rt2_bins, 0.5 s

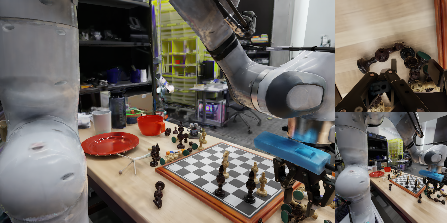R 447 -238 68, -2 0 -100, 24 97 0, 46. Camera -67 -381 409, 63 73 -25, 76 -66 -1

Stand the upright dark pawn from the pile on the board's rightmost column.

0 128 128 119 128 128 128 114
